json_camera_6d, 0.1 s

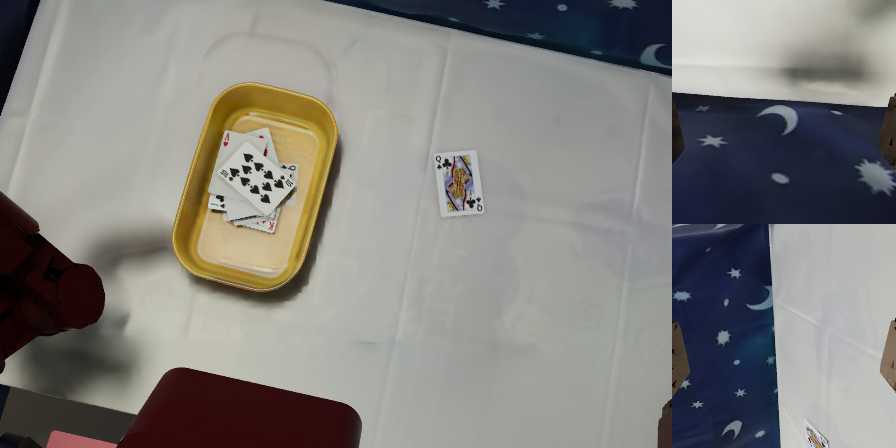R 412 137 1081, 21 -79 58, -11 57 82, 74. L -424 -8 1040, -1 20 98, -17 97 -19, 74. Camera 1208, 0 -23 -97
{"right": {"position": [0.412, 0.137, 1.081], "rotation": [0.972, 0.235, -0.030, -0.112, 0.567, 0.816], "gripper": 0.074}, "left": {"position": [-0.424, -0.008, 1.040], "rotation": [0.985, 0.170, -0.025, -0.171, 0.966, -0.194], "gripper": 0.074}}

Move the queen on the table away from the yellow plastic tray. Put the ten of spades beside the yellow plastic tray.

{"right": {"position": [0.407, 0.134, 1.082], "rotation": [0.972, 0.234, -0.038, -0.105, 0.570, 0.815], "gripper": 0.074}, "left": {"position": [-0.417, -0.009, 1.042], "rotation": [0.982, 0.185, -0.029, -0.187, 0.965, -0.186], "gripper": 0.074}}
